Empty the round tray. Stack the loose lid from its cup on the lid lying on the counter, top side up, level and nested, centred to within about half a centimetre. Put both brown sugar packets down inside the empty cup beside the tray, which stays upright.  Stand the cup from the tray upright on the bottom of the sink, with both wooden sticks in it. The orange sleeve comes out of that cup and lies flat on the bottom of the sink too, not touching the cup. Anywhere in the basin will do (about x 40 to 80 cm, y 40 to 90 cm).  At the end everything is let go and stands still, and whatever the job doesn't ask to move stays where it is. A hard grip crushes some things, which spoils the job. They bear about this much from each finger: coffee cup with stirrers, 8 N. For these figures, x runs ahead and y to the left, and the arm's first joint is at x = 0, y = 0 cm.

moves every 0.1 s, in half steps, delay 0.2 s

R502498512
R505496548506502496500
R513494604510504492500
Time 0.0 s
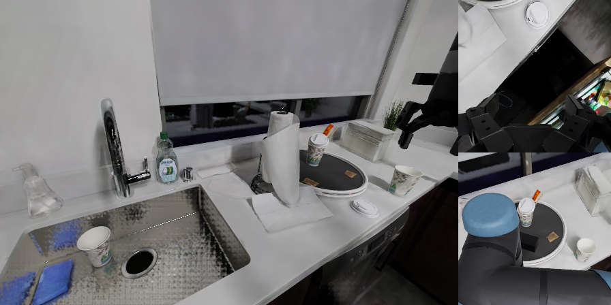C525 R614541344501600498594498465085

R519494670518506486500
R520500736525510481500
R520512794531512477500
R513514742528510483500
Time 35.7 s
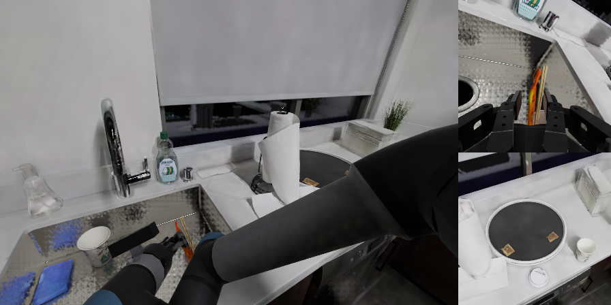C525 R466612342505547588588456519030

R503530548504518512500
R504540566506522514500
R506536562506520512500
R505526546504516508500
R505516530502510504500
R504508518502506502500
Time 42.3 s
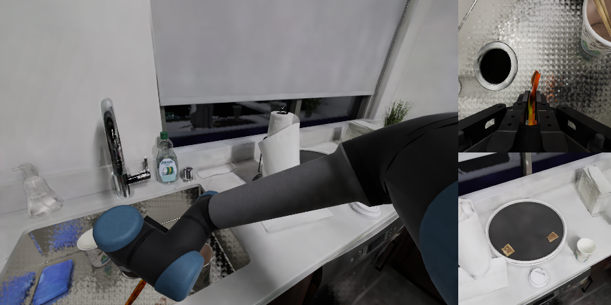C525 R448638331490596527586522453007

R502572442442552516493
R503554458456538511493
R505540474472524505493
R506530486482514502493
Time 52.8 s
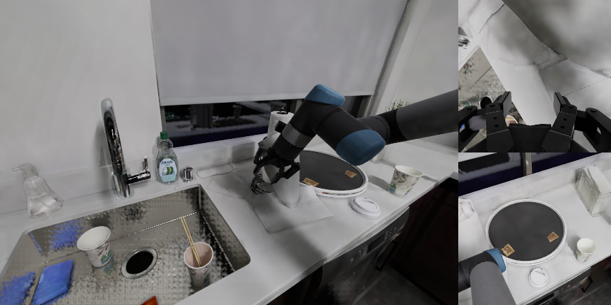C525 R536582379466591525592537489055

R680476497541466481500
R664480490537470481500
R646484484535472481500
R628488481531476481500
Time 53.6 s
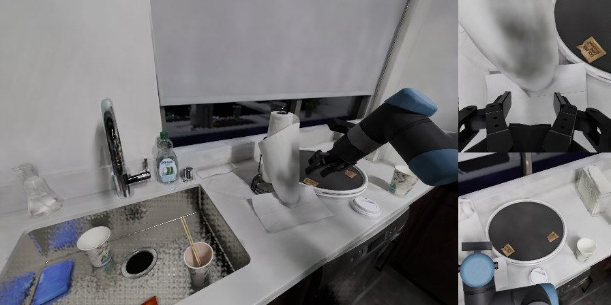C525 R575577379470585544595522523055

R534496491508494494500
R520496495506496496500
R512496498
R506494498
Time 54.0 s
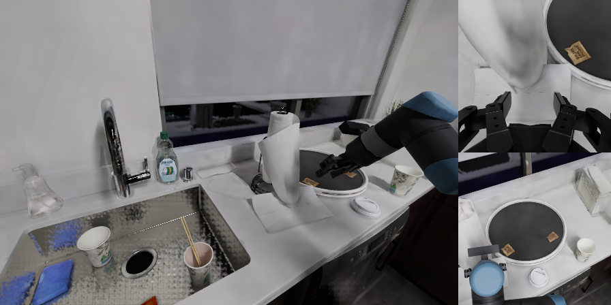C525 R582577377472584547595516528055

R504494498
R502494500
R502496500
hold
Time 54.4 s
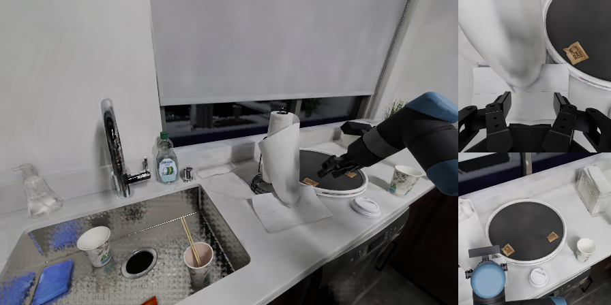C525 R583577377472583548594515529055

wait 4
R502506512500498500500
R511522542504490500500
R524544581510480500500
R543572625518470498500
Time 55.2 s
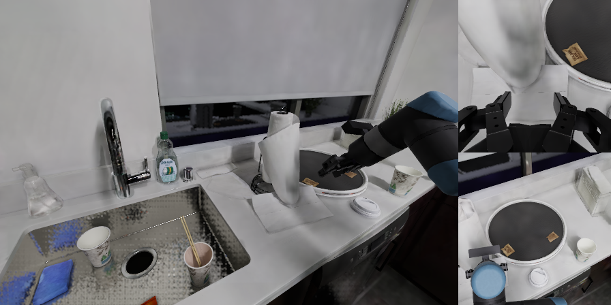C525 R583577377472583548594515530055

R564596656526462497500
R583616668532456495500
R594624661534456493500
R596620639534460493500
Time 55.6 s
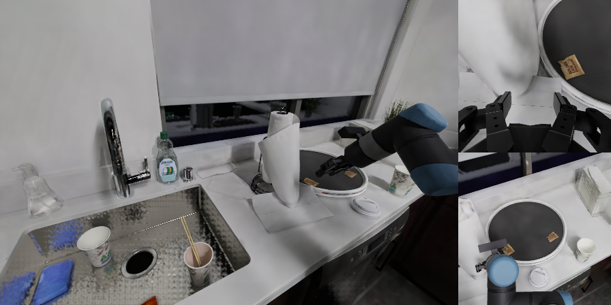C525 R588584390467580550591512540055

R581598604528468493500
R556568568520480495500
R533542539512488498500
R517524522506494500500
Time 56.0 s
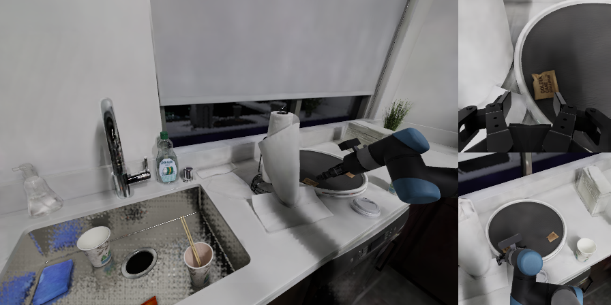C525 R598598407461574555583503556055

R508512512
R504508506
R502504504
R500504504
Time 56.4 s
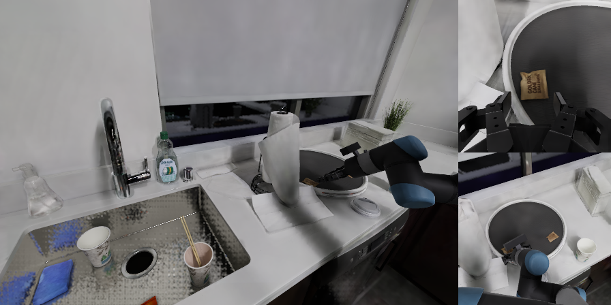C525 R601601410459572556581500559055

hold
hold
hold
hold
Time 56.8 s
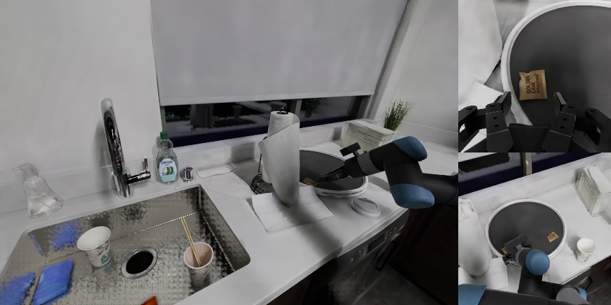C525 R602602410459572556581500559055

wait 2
R488516516
R469548547500498500500
R458568563
R461560555
R471546539
R483526522
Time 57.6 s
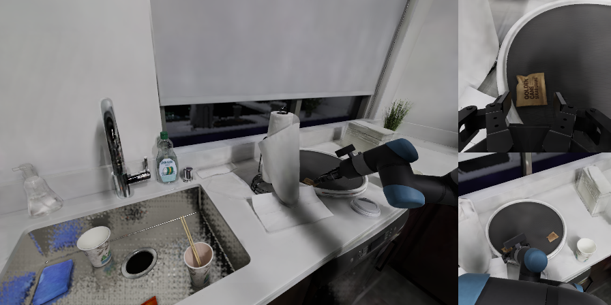C525 R599606415458572556580500559055

R490514510
R494506504
R496504502
hold
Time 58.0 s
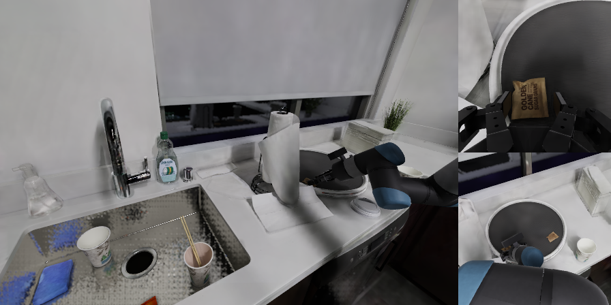C525 R597610418458572556580500560055

hold
hold
hold
hold
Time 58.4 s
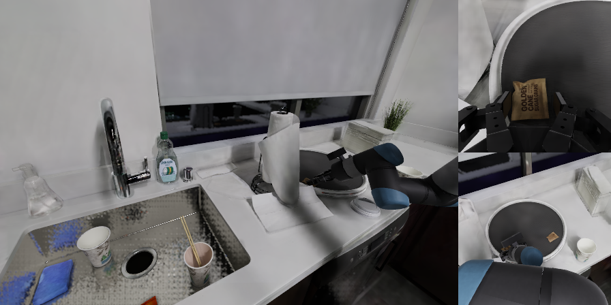C525 R596610419458572556580500560055

R502502500494500496500
R500502500486500488500
R500500500480500485500
R500500500484500486500
R502496500488500490500
R502496498494500494500
R502496498
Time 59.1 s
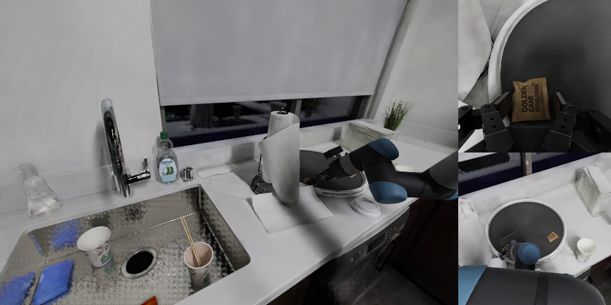C525 R596611419462577551580500560055

R502496498
R500496500
R500496500
R500496500
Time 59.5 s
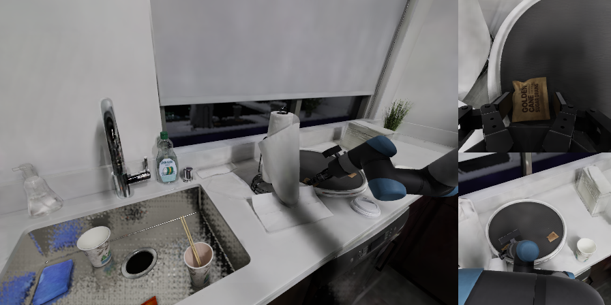C525 R596611419463579549580500560055

R502496500
R502496498
R502496498500500500487
R500496500500500500487
R500498500500500500487
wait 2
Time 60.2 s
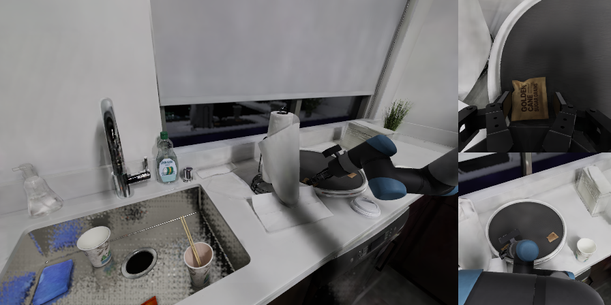C525 R596610419463579549580500560050

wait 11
R506474500
R510446498
R538416497496494492500
R564394496492486484500
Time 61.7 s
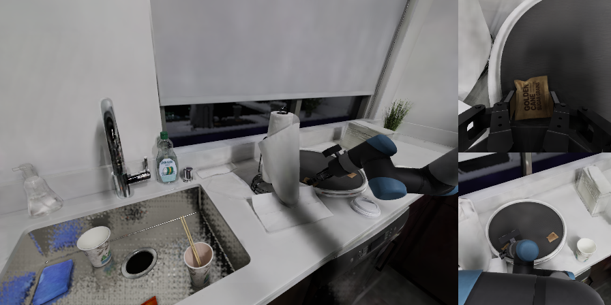C525 R596610419463579549580500560043

R594378495487480476500
R616368493485476472500
R596396493487482478500
R604392491487480476500
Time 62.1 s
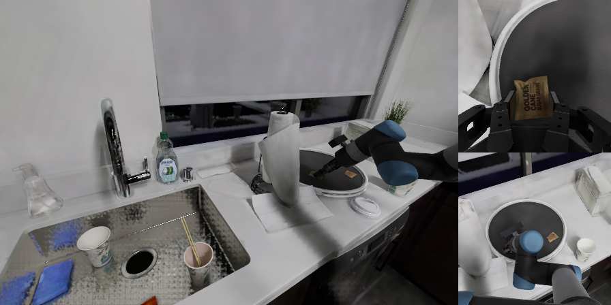C525 R602599419465582545577498563042

R608388491487480474500
R620376493485476472500
R598400493489482478500
R604392493487480476500
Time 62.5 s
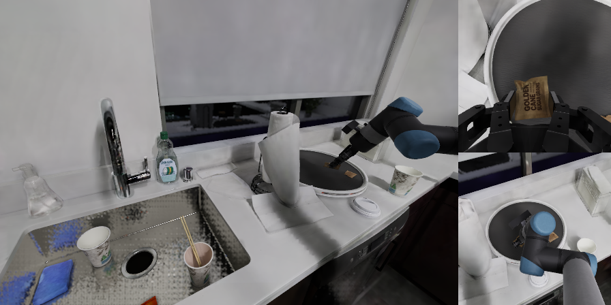C525 R615586418471588537571494570042

R602394491487480476500
R608388491487480474500
R586412494489484480500
R560436494494488486500
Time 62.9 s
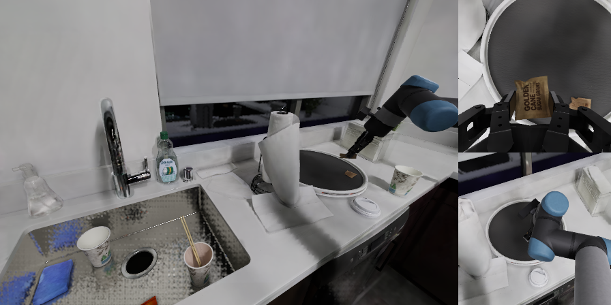C525 R627574417477592530564491576042

R536460497496494492500
R518476498
R510486498
R506490498
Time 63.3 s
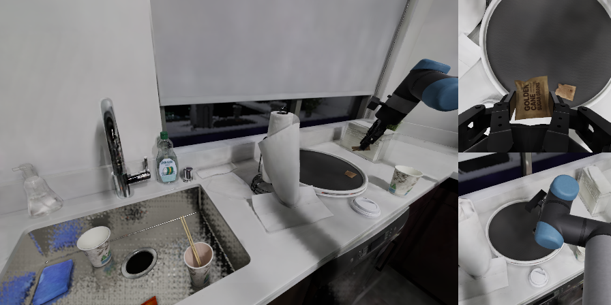C525 R636566417482595526559490580042

R504494500
R502496500
hold
hold
